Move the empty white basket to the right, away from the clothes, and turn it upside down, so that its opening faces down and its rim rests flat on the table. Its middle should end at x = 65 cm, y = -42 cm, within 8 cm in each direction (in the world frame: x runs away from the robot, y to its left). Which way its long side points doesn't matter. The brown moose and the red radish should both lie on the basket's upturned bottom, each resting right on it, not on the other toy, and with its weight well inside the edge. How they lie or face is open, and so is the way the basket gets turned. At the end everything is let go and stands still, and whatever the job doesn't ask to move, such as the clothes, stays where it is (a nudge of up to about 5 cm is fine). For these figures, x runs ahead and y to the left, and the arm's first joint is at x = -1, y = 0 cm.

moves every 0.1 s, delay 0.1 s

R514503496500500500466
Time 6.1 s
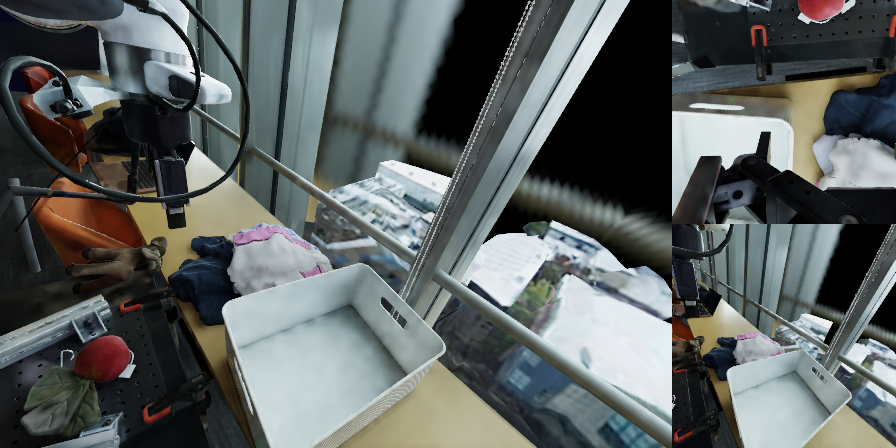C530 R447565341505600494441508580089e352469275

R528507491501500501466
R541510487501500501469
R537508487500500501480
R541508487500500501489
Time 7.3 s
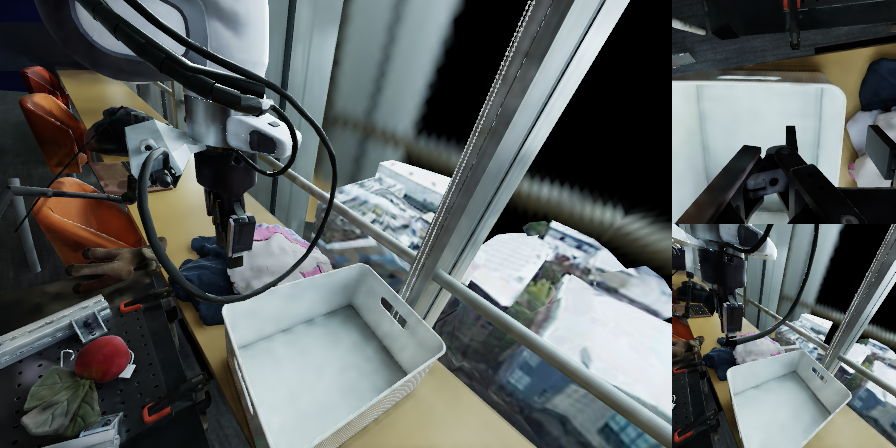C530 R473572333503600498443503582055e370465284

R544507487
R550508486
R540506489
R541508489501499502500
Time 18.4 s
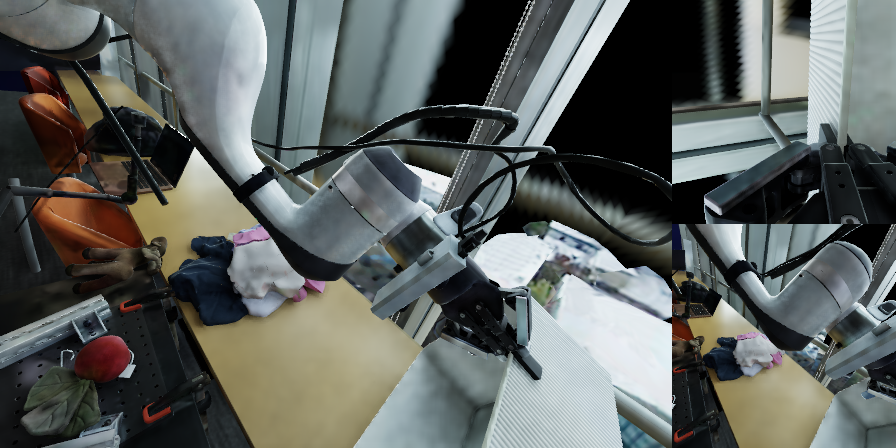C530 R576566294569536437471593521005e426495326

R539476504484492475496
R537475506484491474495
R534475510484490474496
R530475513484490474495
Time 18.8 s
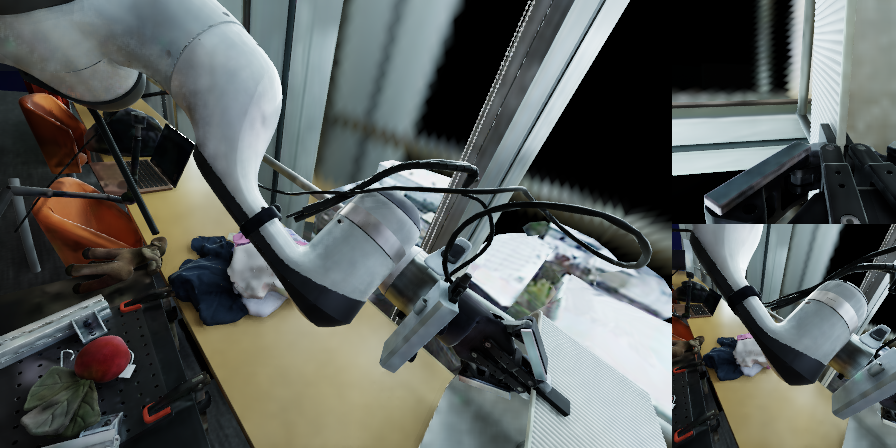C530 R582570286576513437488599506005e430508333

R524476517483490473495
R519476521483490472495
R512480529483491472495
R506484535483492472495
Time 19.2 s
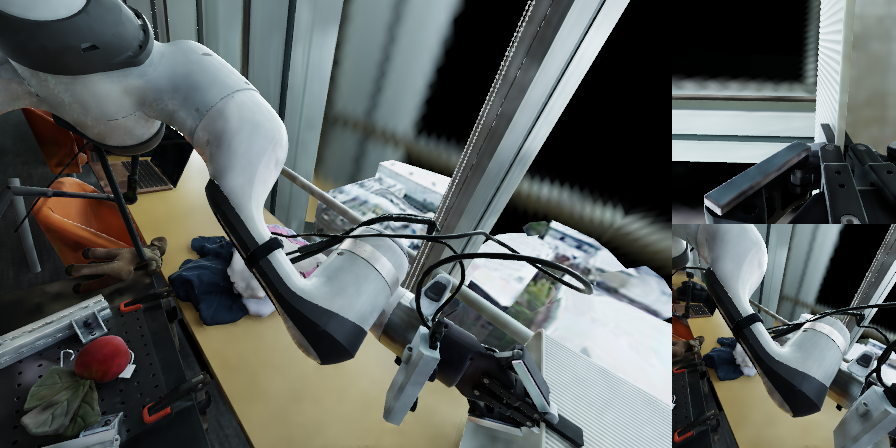C530 R583574281579492439505600493005e433521339

R501488541484492474495
R499490544486492476495
R498490544489492479495
R499490541491493482495
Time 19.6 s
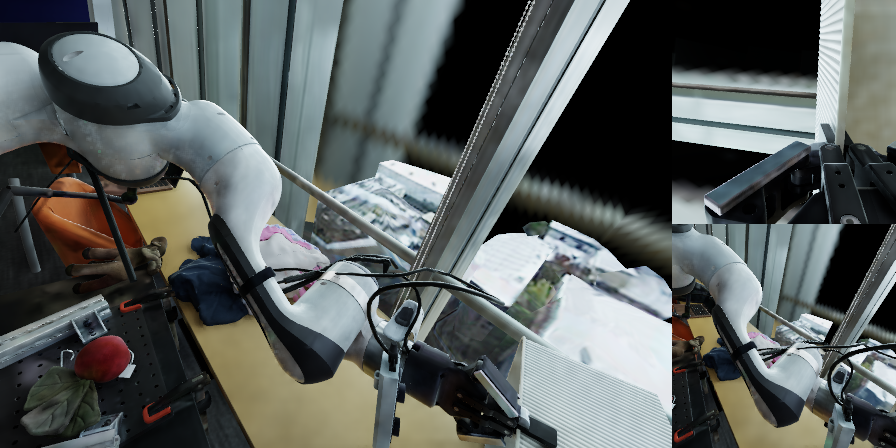C530 R579578284577471443522596481005e432533344

R502489537493494486495
R506491533495494490495
R508492530497495492495
R509494529498495493495
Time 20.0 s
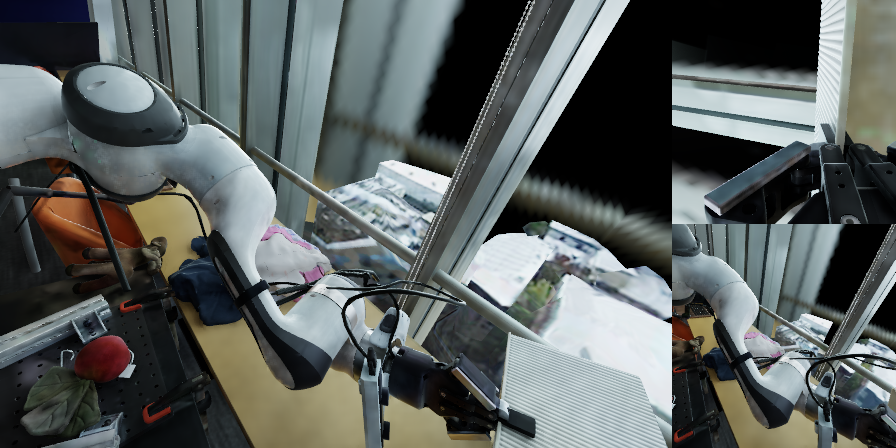C530 R577580286575464445528593477005e431539346

R509496528498495494495
R510497528498495494495
R510500527499495495495
R511502527499495495495
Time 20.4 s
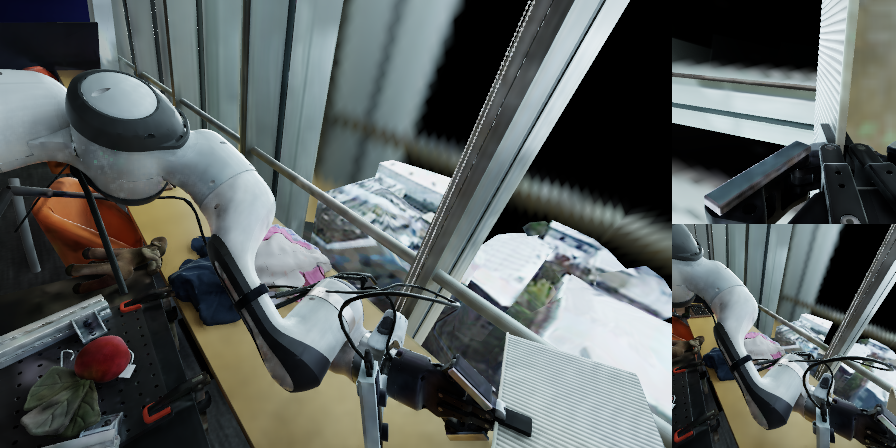C530 R577581287575462446529592475005e431541347

R511501526500495495495
R511501525500495496495
R511500524501495496495
R511500524501495497495
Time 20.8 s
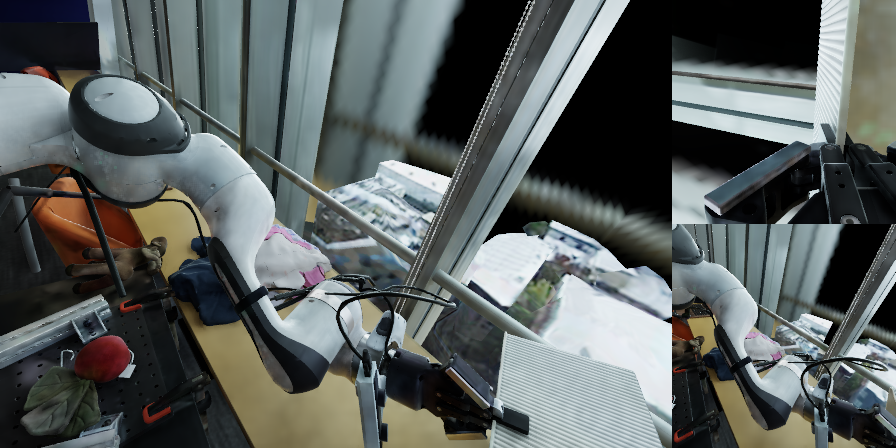C530 R577581287575461446530592475005e432542347

R511500524501495497495
R511500524501495497495
R511500524501495497495
R511500523501496497495
R509499519501496497495
R506499513501498498495
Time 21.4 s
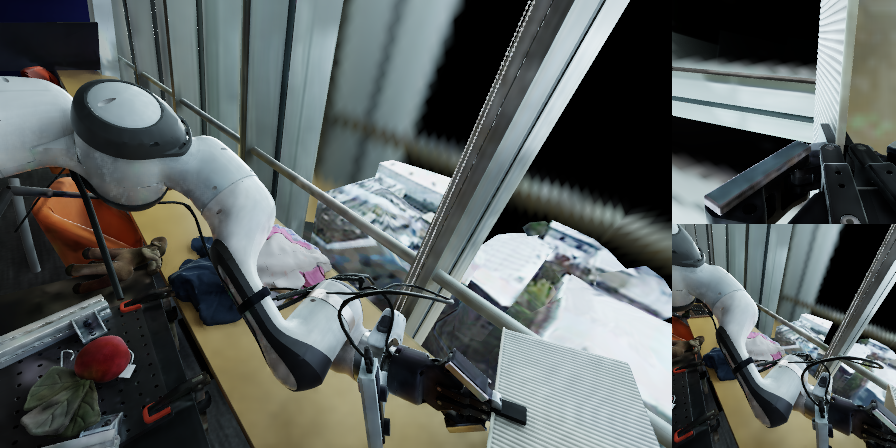C530 R579581291575459448533591475005e432543346

R504498507
R502498504
R501498502
hold
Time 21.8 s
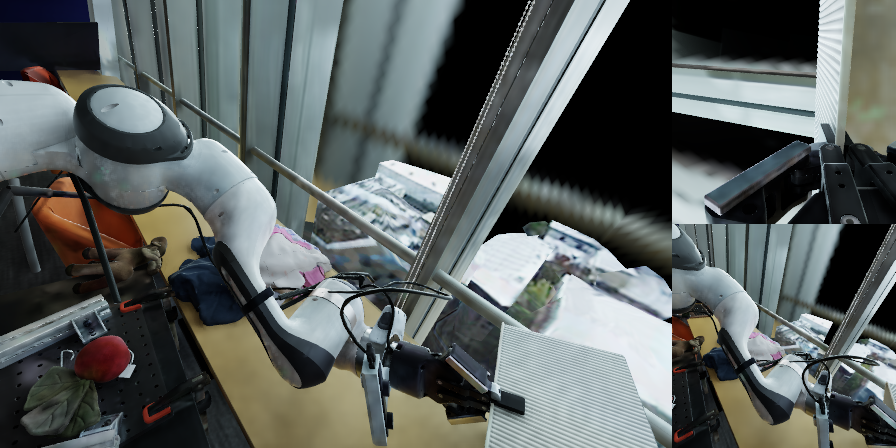C530 R580581293575459449534591476005e432544346

hold
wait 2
R488505507
R477512514
R466518522501500501495
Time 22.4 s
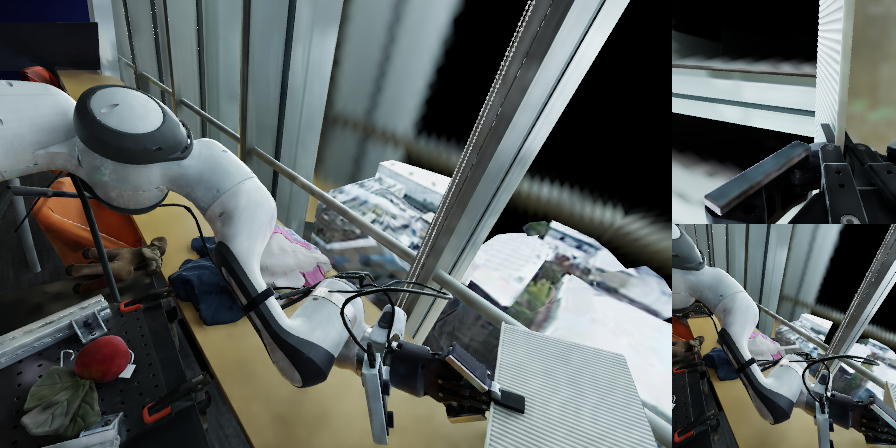C530 R580581294575458449534591476005e432544347

R468517519
R464523520501500503495
R463527518503500505495
R461533518504500506495
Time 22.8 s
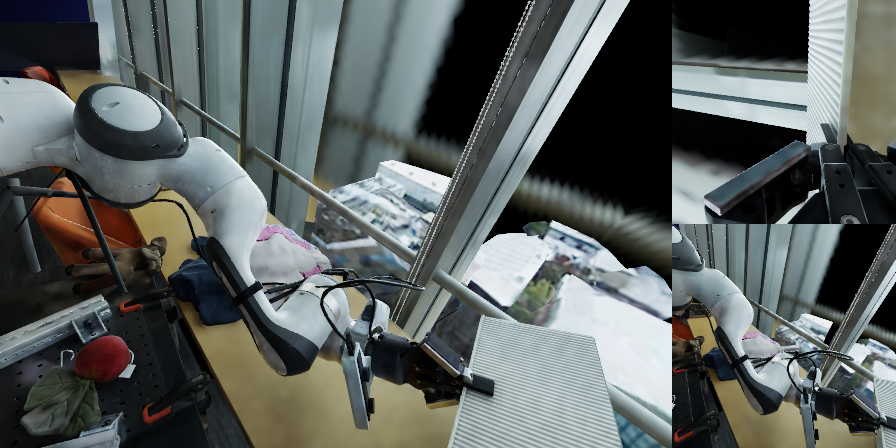C530 R572584301575456450536590475005e427545351

R458542519507500510514
R457549519510501513500
R461549516511501514500
R461545513511501515535
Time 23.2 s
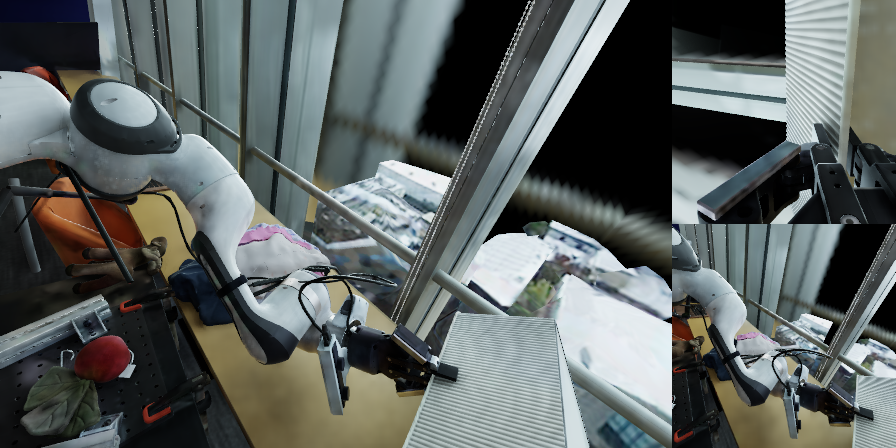C530 R563595309578463449531593479019e421544355

R463537508511502515530
R470525501509502513528
R471522499509503513540
R471524499509503514539
